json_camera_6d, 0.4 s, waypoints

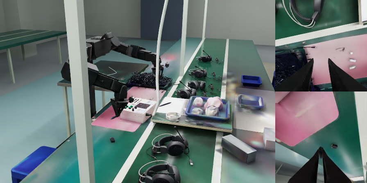R -122 139 1651, -13 97 21, 60 24 -76, 10. L 182 -122 2242, 23 95 21, -50 30 -81, 40. Camera 812, 0 -94 -34
{"right": {"position": [-0.122, 0.139, 1.651], "rotation": [0.787, -0.029, 0.616, 0.604, 0.240, -0.760], "gripper": 0.010}, "left": {"position": [0.182, -0.122, 2.242], "rotation": [0.836, -0.082, -0.543, -0.500, 0.295, -0.814], "gripper": 0.040}}

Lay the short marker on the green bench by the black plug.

{"right": {"position": [-0.206, 0.199, 1.595], "rotation": [0.881, 0.142, 0.451, 0.391, 0.318, -0.864], "gripper": 0.004}, "left": {"position": [0.182, -0.122, 2.242], "rotation": [0.836, -0.081, -0.543, -0.500, 0.294, -0.814], "gripper": 0.040}}
